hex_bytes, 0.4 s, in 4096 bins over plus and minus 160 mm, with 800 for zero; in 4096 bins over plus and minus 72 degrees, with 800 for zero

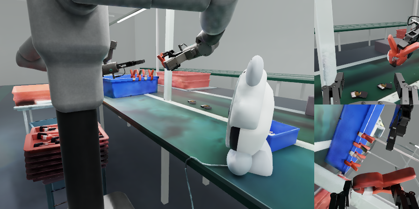R 45 11 966, -63 26 73, -48 -87 -10, 55. L -80 6 1045, 98 -20 -3, -3 3 -100, 71. Camera 242, 0 23 97, 100 0 0

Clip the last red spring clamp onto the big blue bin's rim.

8008037F77FE8047F9CA1875A189E76417F88D900A
